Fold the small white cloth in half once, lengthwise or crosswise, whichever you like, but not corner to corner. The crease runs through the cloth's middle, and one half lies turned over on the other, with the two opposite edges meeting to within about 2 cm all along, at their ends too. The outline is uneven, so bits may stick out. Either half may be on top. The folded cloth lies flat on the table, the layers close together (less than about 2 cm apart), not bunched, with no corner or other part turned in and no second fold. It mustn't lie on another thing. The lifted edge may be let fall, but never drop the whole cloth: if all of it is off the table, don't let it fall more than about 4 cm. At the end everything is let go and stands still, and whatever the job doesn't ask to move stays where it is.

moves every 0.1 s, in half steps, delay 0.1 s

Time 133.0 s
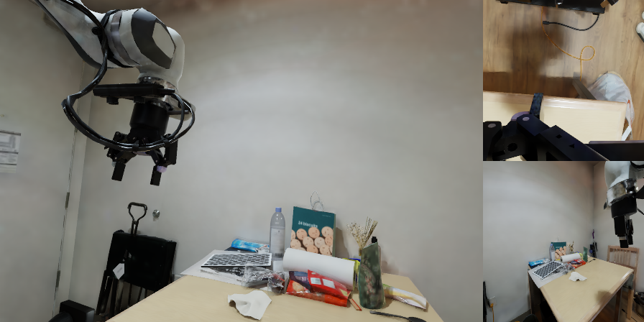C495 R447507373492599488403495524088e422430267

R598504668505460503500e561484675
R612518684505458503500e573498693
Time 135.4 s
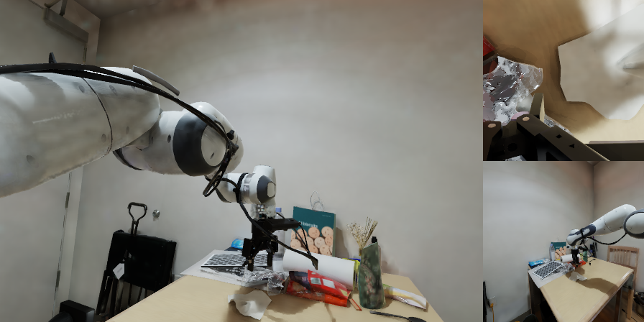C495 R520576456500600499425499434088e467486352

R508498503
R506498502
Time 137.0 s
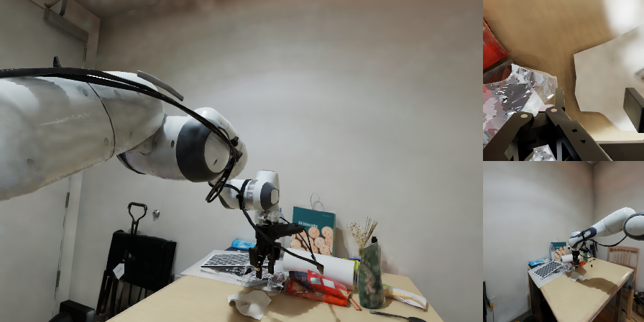C495 R525582457502600503426503433050e469489351

R527558484502498494479
R519548486502498494488
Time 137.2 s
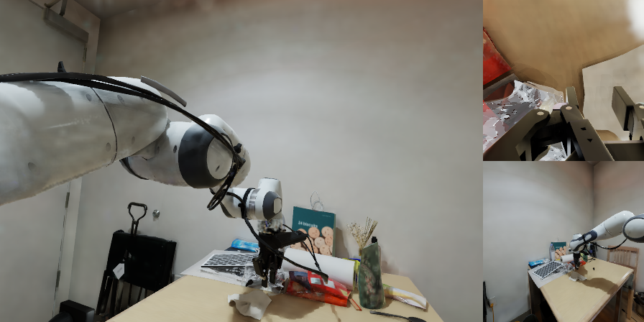C495 R528588456503600505426505433031e470491351

R511538490502498494500
R507528490
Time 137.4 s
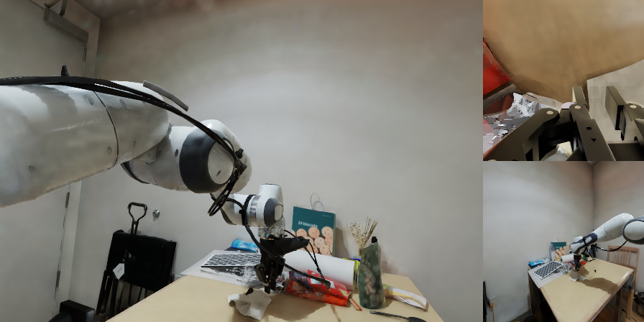C495 R530592456504600506427507432024e471492351

R505526489
R503524488
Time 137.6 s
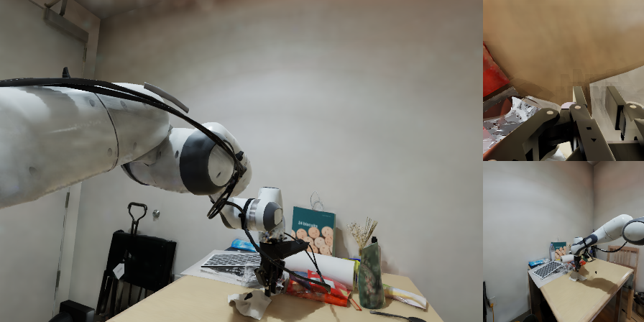C495 R530595456505600506427508432024e471493351

R505522489
R505516489
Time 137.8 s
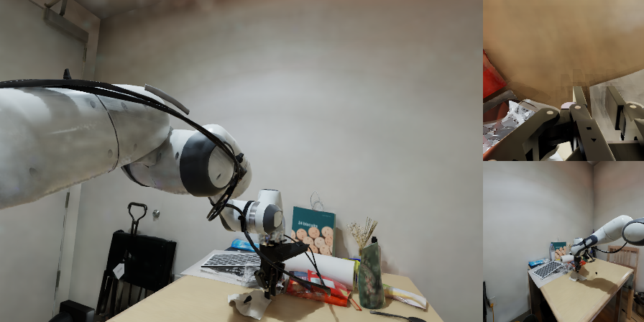C495 R530596456505600506427508432024e471494351

R505516489
R505516492
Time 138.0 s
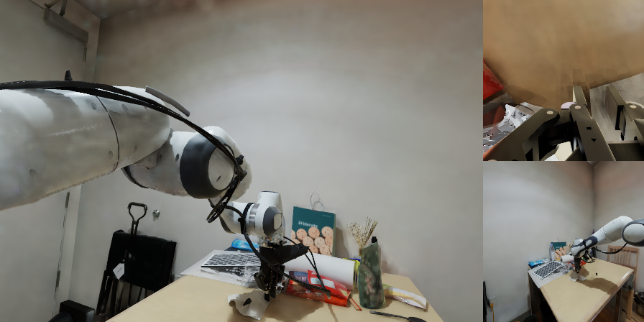C495 R530598456505600506427508432024e471495352

R505514492
R505514492
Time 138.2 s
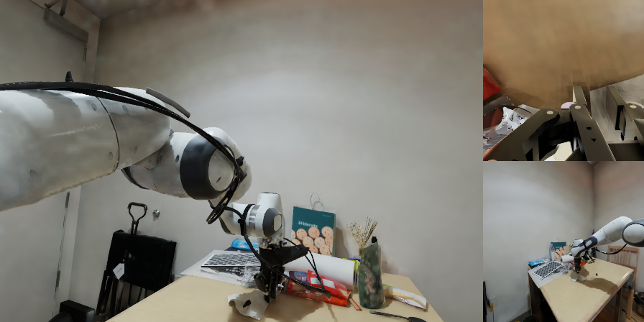C495 R530598456505600506427508432024e471495352

R505512492
R505512492
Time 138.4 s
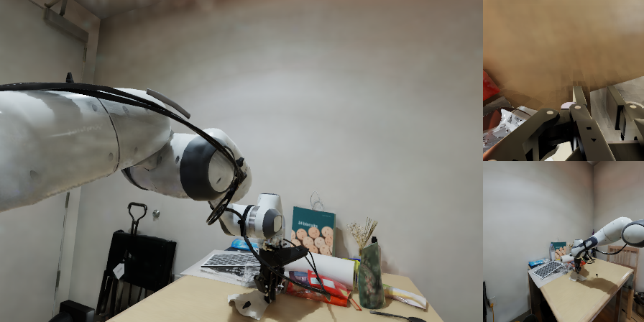C495 R530599456505600506427508432024e471495352

R505514492
R505514492498498499476
R505514492498498499476
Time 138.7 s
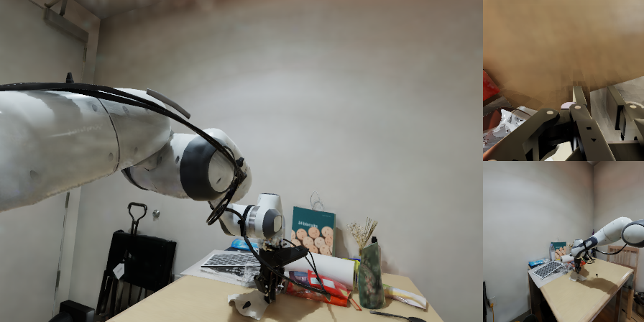C495 R530599456505600506427508432020e471495352

R505514492498498499479
R505514492498500499489
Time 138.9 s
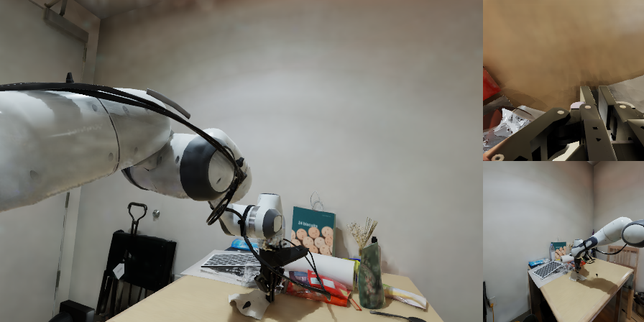C495 R530599456505600507428508432009e471495352

R505512492498500499491
R505512492498500499491
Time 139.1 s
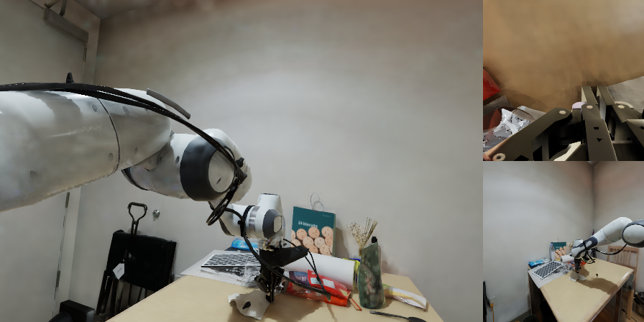C495 R530599456505600507428508432008e471495352

R505512492498500499491
R504512491
R504512491
R503512492
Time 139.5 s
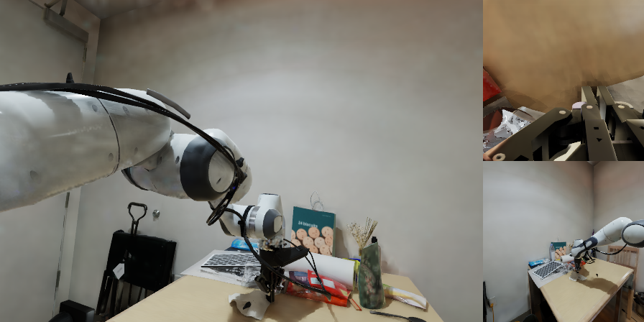C495 R530599456505600507428509431008e471495352

R503512492
R501512491
R501512491
R501512491
R501512491
R500512493
R500512493
R500512493
R500512493
R500512493
R500512493
R500512493
R500512493
R500512493
R498494489
R494474487
R490460482
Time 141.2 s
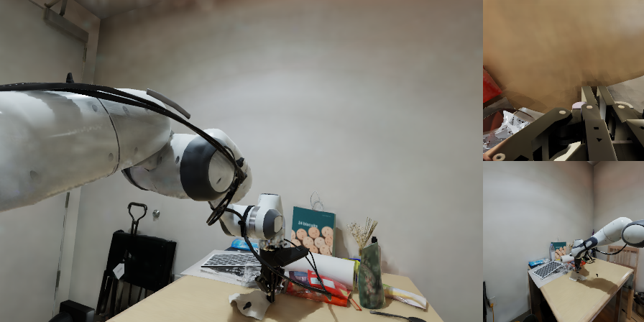C495 R531599456506600507428509431008e471495352

R481448478
R472436473
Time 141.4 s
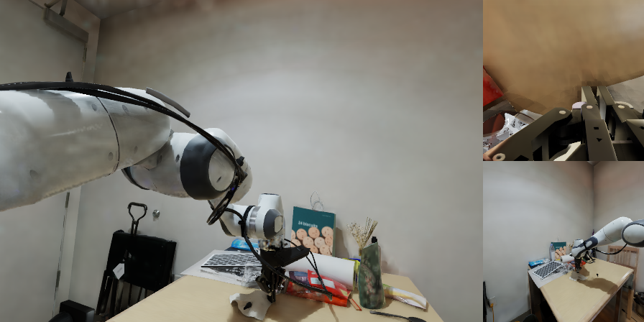C495 R531599455506600507428509431008e471494351

R465428470
R459422464
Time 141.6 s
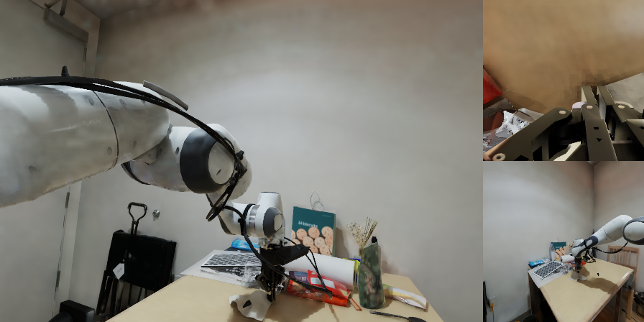C495 R530597454506600507428509431008e471491351

R452422460
R448420455
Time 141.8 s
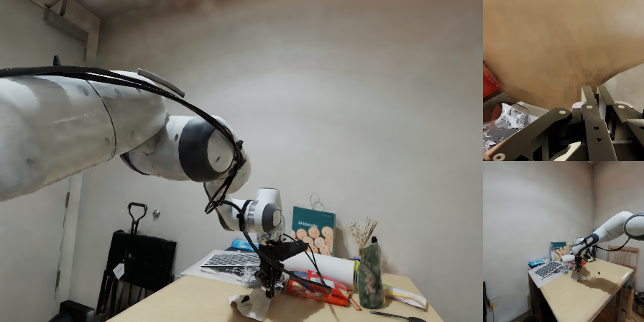C495 R529593453506600507428509431008e470487350

R445420452
R438422445500504500491
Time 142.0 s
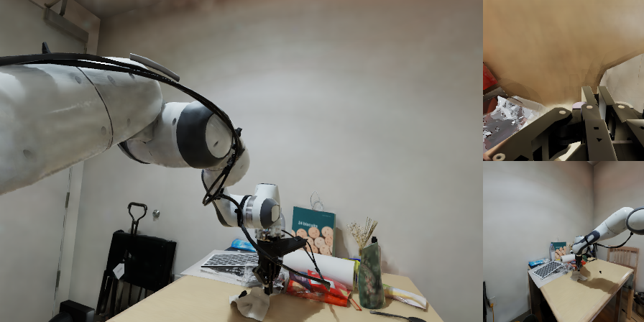C495 R527590451506600506429509431008e469481349

R431422441502504497491
R419438431508504491491
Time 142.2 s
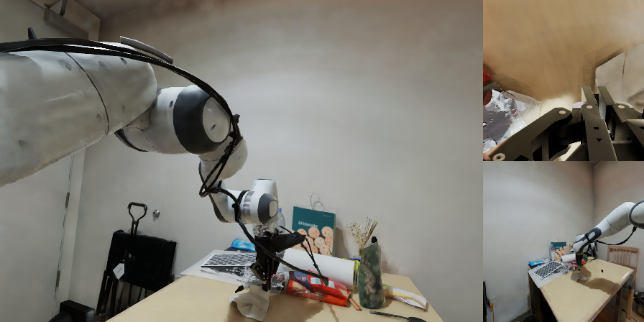C495 R525586449507600507429510430008e468476347

R412452422515504484491
R410476411520506477491
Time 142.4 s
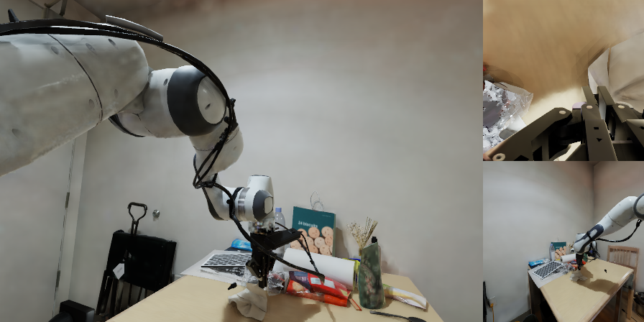C495 R520583446510599511430515431008e465467344

R407494404522506474491
R425492418516506482491
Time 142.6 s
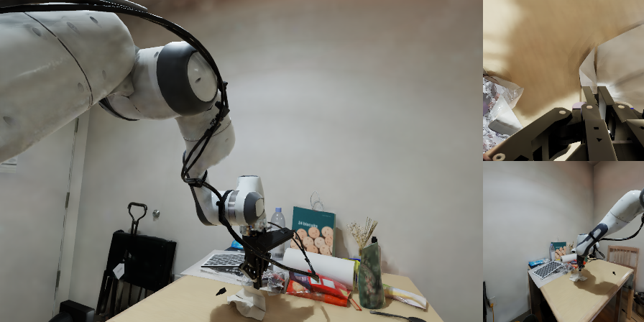C495 R517584443515598515431522431008e462463342

R432498428514504485491
R444496442515504488491
